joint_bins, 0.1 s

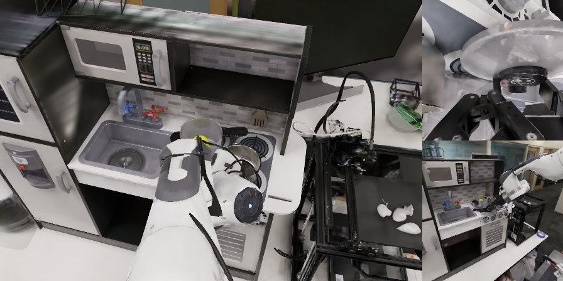R joints 5 2 3 -129 84 158 -104, 637 115 553, 61 47 -64, -61 79 0, 50. Camera 65 -31 1333, 67 10 -74, 15 -99 0

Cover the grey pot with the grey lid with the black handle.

128 123 128 125 123 128 134 27
